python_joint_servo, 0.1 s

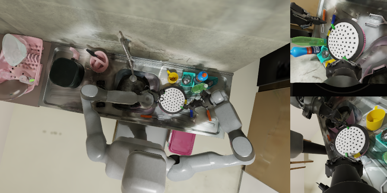R joints 68 34 -134 92 73 -25 -67, 348 -268 128, -31 51 -81, 78 -35 -52, 0. L joints -13 -63 70 -106 17 29 42, 449 -111 81, 36 -47 -80, -48 65 -60, 0. Camera 263 3 1490, 8 2 -100, 20 -98 0
right.servo_j([1.194, 0.595, -2.340, 1.604, 1.271, -0.434, -1.167])
right.gripper.move(0.000)
left.servo_j([-0.226, -1.103, 1.219, -1.855, 0.292, 0.514, 0.734])
left.gripper.move(0.000)

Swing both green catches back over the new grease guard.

right.servo_j([1.245, 0.622, -2.395, 1.578, 1.292, -0.409, -1.200])
left.servo_j([-0.207, -1.099, 1.182, -1.860, 0.318, 0.506, 0.775])
